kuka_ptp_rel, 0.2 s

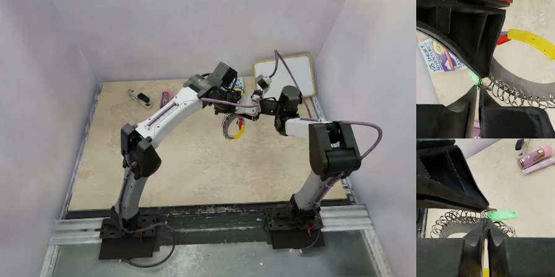R joints 4 100 51 47 -70 19, 379 -113 205, 27 96 -2, 89 -26 -37, 2. L joints -46 124 128 -57 12 61, 378 -88 217, 26 -57 -78, -87 22 -45, 4. Camera -149 13 879, 52 -2 -86, -4 -100 -1

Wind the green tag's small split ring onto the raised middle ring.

R: GRIP(0.0)
L: PTP_REL {A1 0.04, A2 -0.02, A3 0.00, A4 -0.05, A5 0.02, A6 0.03}
L: GRIP(0.0)
